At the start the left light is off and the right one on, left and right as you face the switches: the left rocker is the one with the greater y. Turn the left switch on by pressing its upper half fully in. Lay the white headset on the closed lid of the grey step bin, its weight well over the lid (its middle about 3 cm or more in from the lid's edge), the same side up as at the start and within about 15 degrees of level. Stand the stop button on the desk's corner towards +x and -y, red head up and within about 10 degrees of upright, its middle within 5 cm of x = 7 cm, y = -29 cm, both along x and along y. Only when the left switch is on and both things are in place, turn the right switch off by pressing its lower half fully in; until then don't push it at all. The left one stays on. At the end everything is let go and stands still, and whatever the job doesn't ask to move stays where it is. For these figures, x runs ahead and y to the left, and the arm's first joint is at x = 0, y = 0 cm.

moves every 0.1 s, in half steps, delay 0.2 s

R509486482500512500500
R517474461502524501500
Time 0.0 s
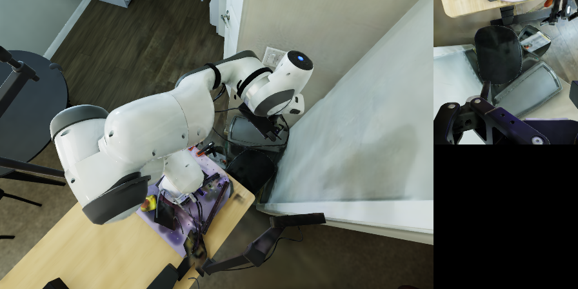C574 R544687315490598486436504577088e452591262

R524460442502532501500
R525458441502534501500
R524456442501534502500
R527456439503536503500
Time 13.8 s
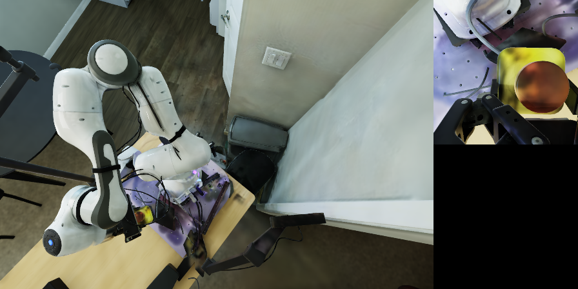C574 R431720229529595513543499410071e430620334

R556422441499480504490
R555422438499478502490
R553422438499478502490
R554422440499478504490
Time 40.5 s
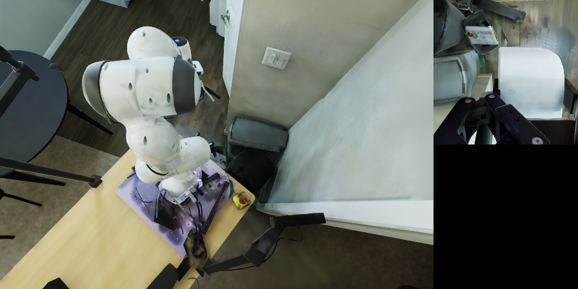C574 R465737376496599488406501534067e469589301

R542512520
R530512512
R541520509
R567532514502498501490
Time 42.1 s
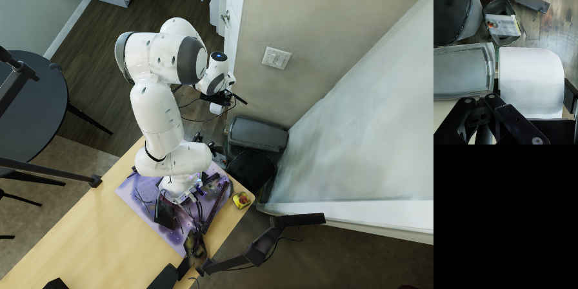C574 R503761379497599487405501531067e472603329

R539532494
R527526501
R534528499
R557546491501498502490
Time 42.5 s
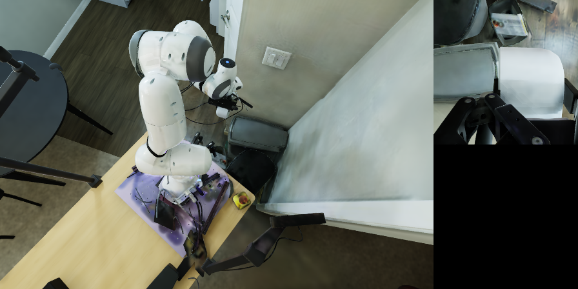C574 R513769377497599486405501530067e477608336

R541534495
R529528502
R531530500
R550546493
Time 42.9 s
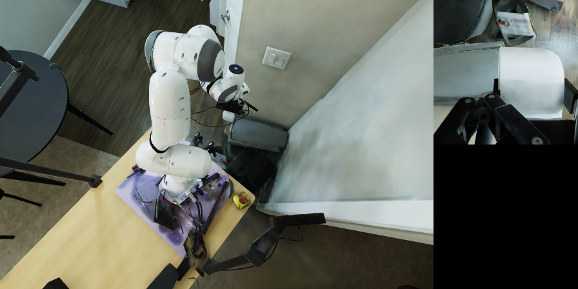C574 R522776376497599486404501529067e483615341

R537534494
R524530503
R524538503
R541558495
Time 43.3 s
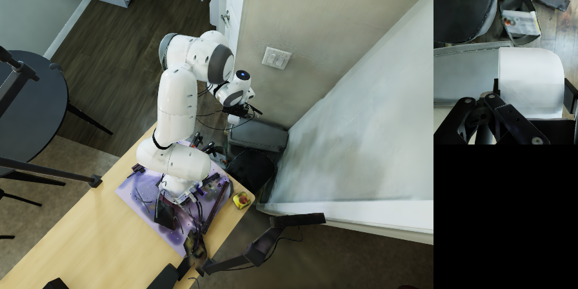C574 R530784374497599486404501529067e489621344

R530540496
R519532505
R517538507
R528564497
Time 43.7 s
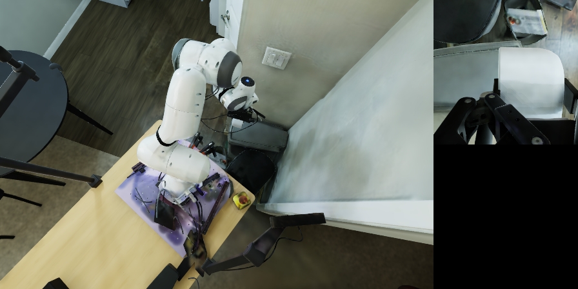C574 R537794373497599487404501529067e497631348

R524546496
R515536504
R512540508
R521566500
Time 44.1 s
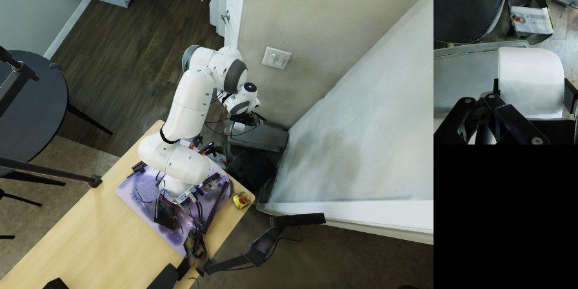C574 R542805372497599487404501529067e503641350

R519552497
R515542504
R512542510
R516566502
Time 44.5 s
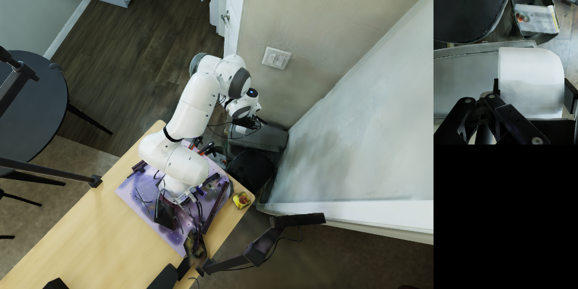C574 R545816371497599487404501529067e507652351

R513550499
R509542505
R506544510
R507568504
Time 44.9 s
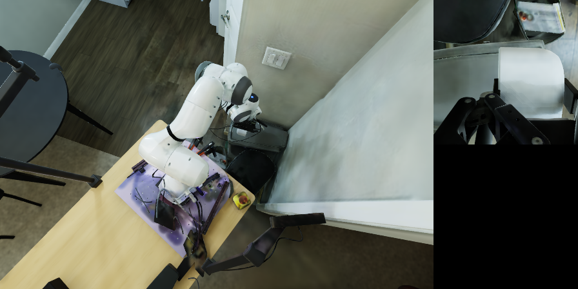C574 R548828370497599487404501529067e510663351

R508550502
R506542508
R501546511
R499566504
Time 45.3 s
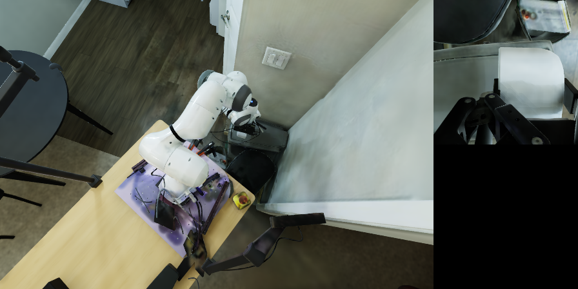C574 R549839370497599486404501529067e511673350

R502552501
R504534509
R503524511
R500532506
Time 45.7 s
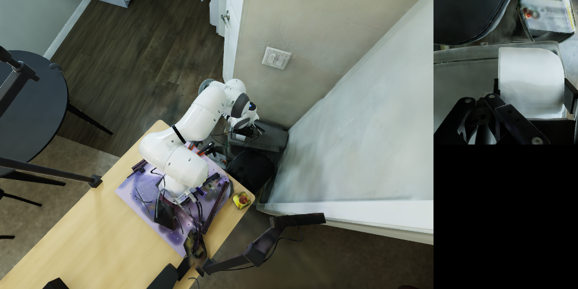C574 R549851370497599487404501529067e511686349

R501528502
R502518507
R502510507
R501510502
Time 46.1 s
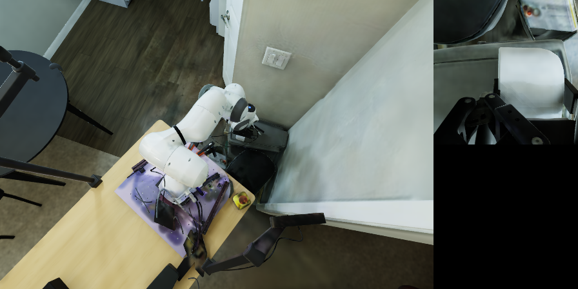C574 R549858371497599487404500529067e511692347

R501510502
R501510504
R503510505
R503506505
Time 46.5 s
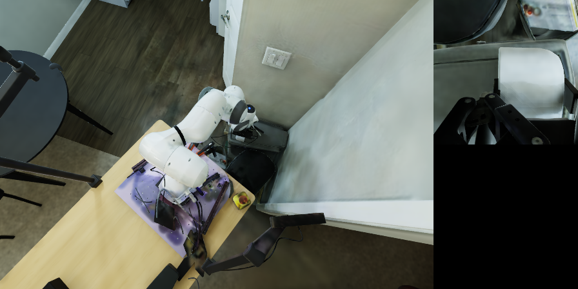C574 R549860371496599487404500529067e510695346

R503500505
R501496504
R501494502
R501494502
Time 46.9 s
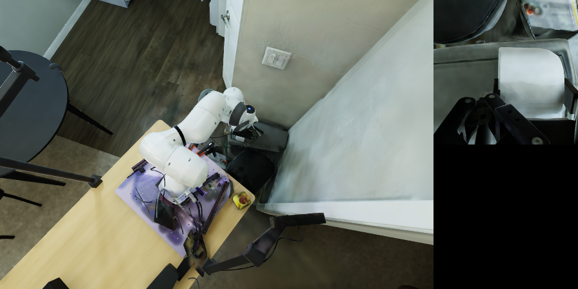C574 R549862371497599487404500529067e510697345

R499496502
hold
hold
hold
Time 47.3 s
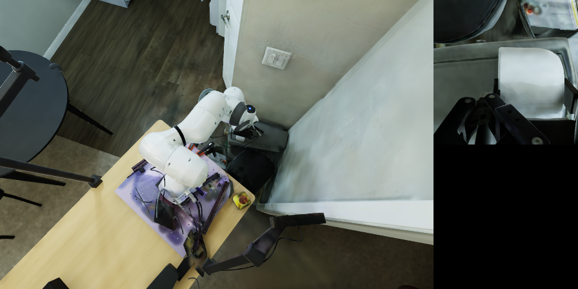C574 R550862371496599487404500529067e510697345

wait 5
R500504500
R500510500
R502514501
R501516502
R501512502
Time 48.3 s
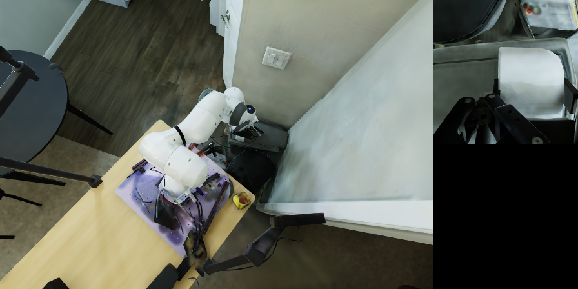C574 R549862371496599487404500529067e510698345

R502510501
R502510501
R502512499
R502512501
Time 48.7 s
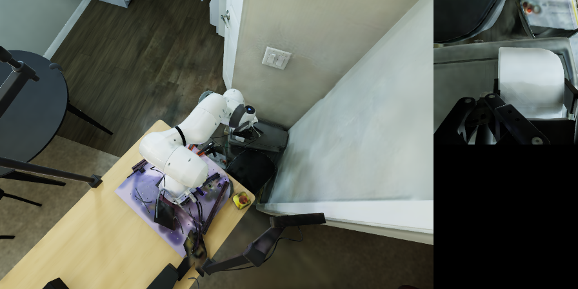C574 R549864371496599488404500529067e510700344

R502512501
R500500500
R500500500
hold
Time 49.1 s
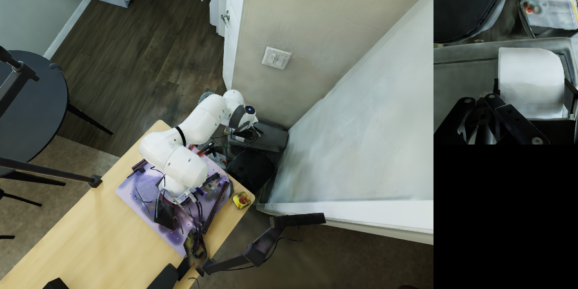C574 R549865371496599487404499529067e510701343

hold
hold
hold
R500502500500500500522
R500502500500500500522
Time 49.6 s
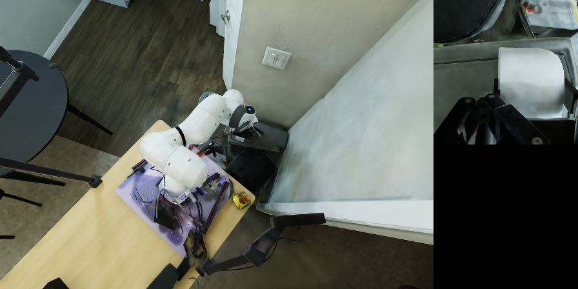C574 R549865371496599487404500529067e510701344

R502500501500500500522
R501500498500500500514
R499502498499500502505
hold
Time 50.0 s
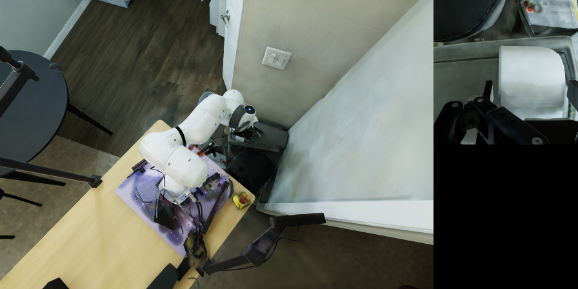C574 R550865372496599488404500529086e510701344

hold
hold
hold
hold
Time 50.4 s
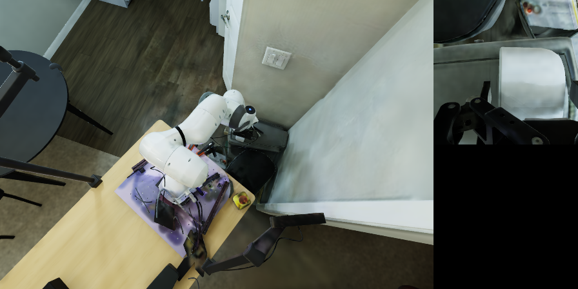C574 R550865371495599487404499529088e510700344

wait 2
R499480502
R501460504499498498500
R502424507
R500406508
R500392506
R501392504
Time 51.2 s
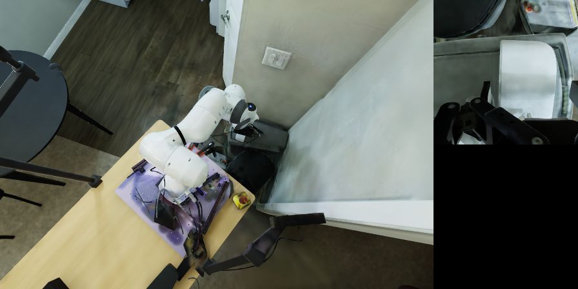C574 R550855374496599487404500528088e511691347

R498390499506500500460
R497390497511500497460
R496390491514500496460
R496392493513500497460
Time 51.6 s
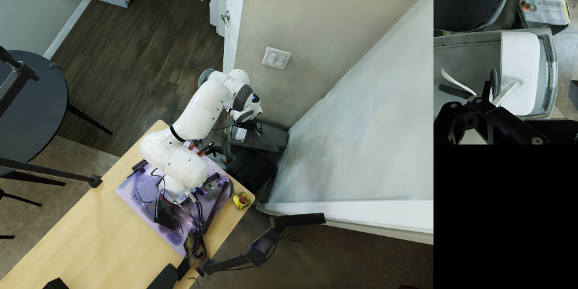C574 R551833376497599490404500528080e513668349

R493392496511500499460
R495392495507502498460
R495436495502500499460
R491482495500500500467
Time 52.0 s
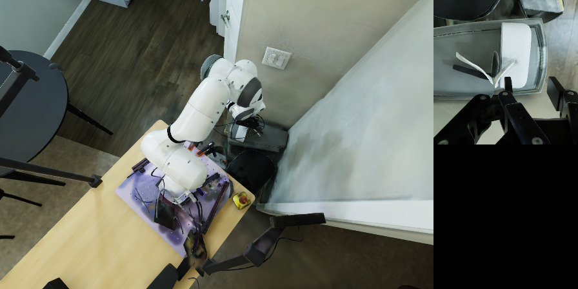C574 R552811376499600499404500528039e516648344

R495512495498500501477
R501506496500502500487
R502494501
R499496498
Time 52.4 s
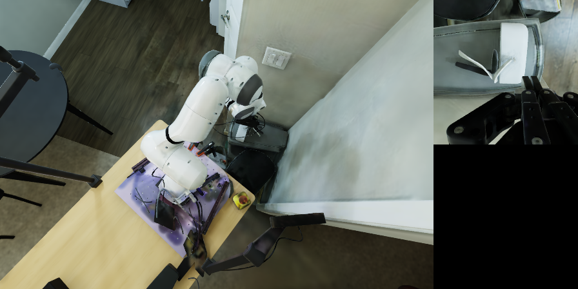C574 R551806375500600500404500528002e515641343

hold
hold
hold
hold
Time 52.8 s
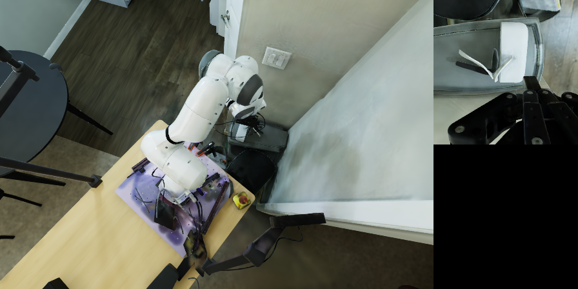C574 R551805375499600500404499529001e515640342

R507488506501500498500e496492499
R520452526507502496500e490468493
R537404554515504492500e481436480
R546356573521504491500e468406466
R546324579527506491500e459392453
R545302577532506490500e450388440
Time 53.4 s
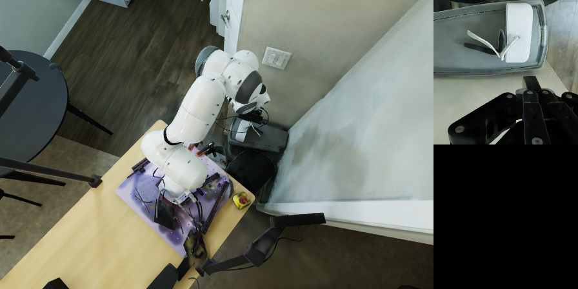C574 R557791384504600508405502531001e512632339

R534290570534506489500e441390428
R522290556534506489500e435400420
R511298543532504488500e434412417
R502316530530502490500e435428420
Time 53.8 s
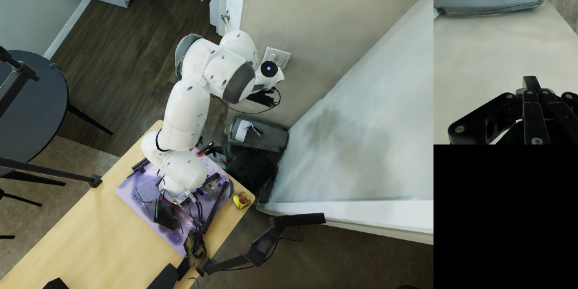C574 R567748400514594531407502536001e501609326

R497348518527502493500e443446428
R495390509521500493500e459466447
R495438505512500495500e478482469
R498482501e493494490
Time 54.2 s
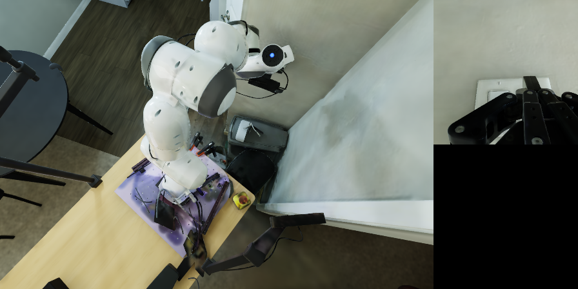C574 R568711407521584550408500538001e489595311

R502504499
R504504499
hold
hold
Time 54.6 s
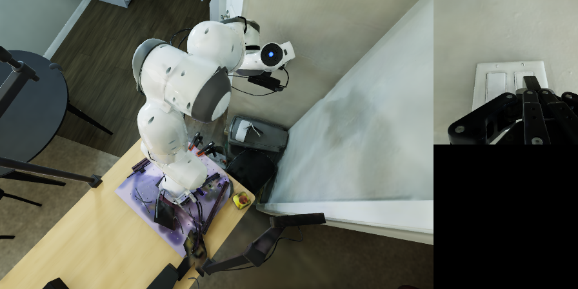C574 R567706407522582553408500538001e486593307

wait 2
R502504507
R501506513
R501504511
R501502511
R501502511
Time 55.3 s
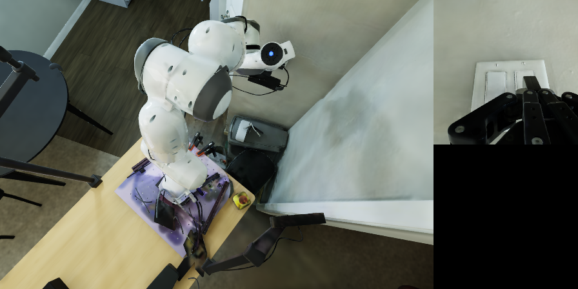C574 R567707408522582553408500538001e487593308

R501504511
R501506511
R501502513
R499502510
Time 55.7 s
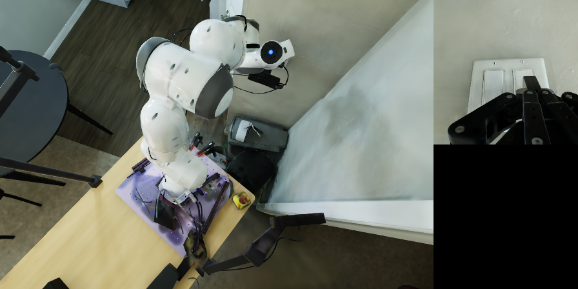C574 R567707410522582553408500538001e488594309

R501502511
R503502511
R503502511
R504502509
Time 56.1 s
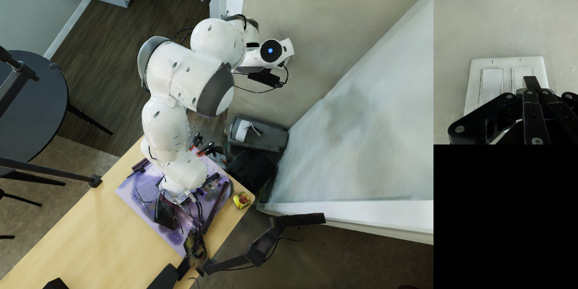C574 R567708412522582553408500538001e488595310

R506500510
R506500510
R503502511
R505502512
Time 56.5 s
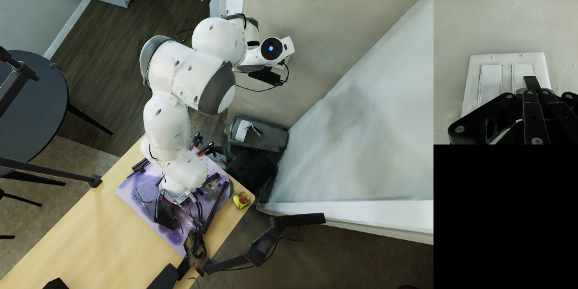C574 R568708414522582553408500538001e489595312

R503500511
R502502507
R501500504
R502500507
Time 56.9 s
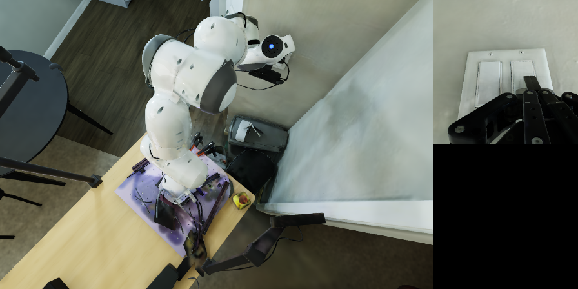C574 R569708416522582553408500539001e490596313

R503502505
R503502505
R501500504
R500500506
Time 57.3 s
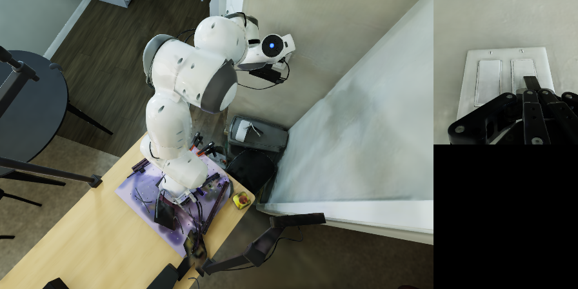C574 R569708417522582553408500539001e490597314

R502500507
R502500509
R502500509
R502500507
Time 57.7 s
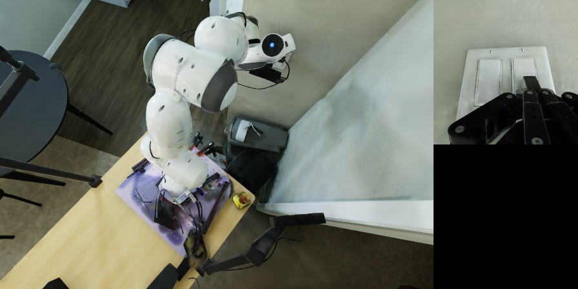C574 R569708418522582553408500539001e490597314

R504500509
R503500511
R500500500
hold
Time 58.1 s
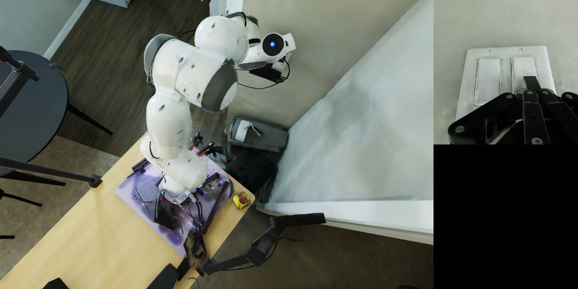C574 R569708418522582553408500538001e490597314

hold
hold
R500500494
R499500487
